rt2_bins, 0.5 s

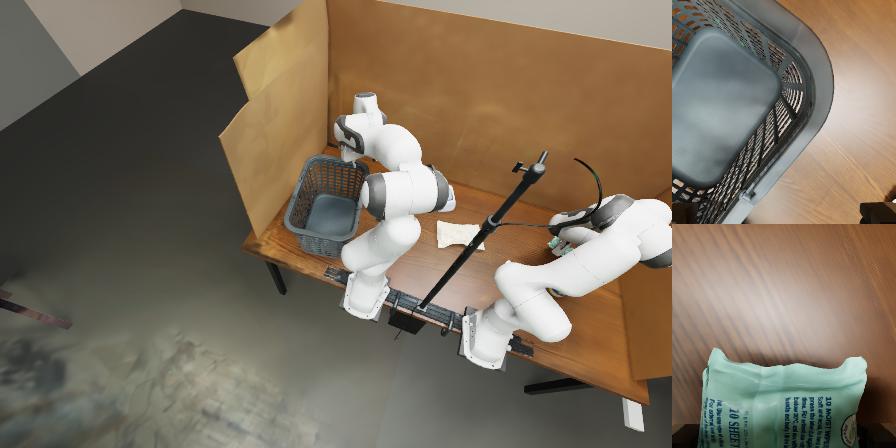R 484 -504 84, 1 -2 -100, 89 -45 2, 70. L 370 420 379, -13 -13 -98, 70 -71 0, 77. Camera -515 193 1300, 50 20 -84, 37 -93 0

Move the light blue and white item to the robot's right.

0 128 127 103 128 129 129 41 128 128 128 128 128 128 0
